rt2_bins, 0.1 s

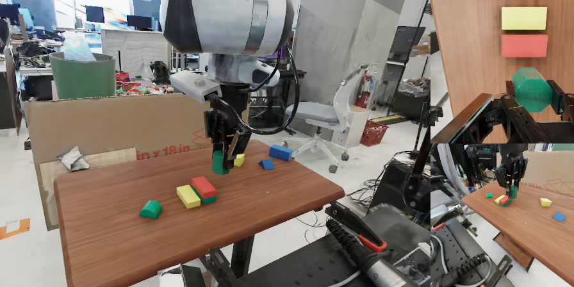R 550 21 82, 0 1 -100, 100 0 0, 38. Camera 121 301 339, 78 -47 -40, -49 -87 8

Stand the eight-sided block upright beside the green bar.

0 128 128 126 128 128 128 255
